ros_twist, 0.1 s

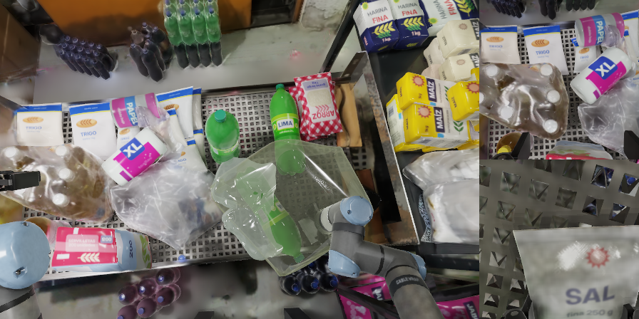R 444 -203 8, -6 16 -99, -94 -33 0, 71. L 524 481 494, 34 0 -94, 1 -100 0, 87. Camera 365 46 1082, 29 -1 -96, -3 -100 0

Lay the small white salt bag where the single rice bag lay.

right_twist: {linear: {x: -0.002, y: 0.001, z: 0.043}, angular: {x: 0.00, y: 0.00, z: 0.00}}
right_gripper: {position: 0.031}
left_twist: {linear: {x: 0.000, y: 0.000, z: 0.000}, angular: {x: 0.00, y: 0.00, z: 0.00}}
left_gripper: {position: 0.087}
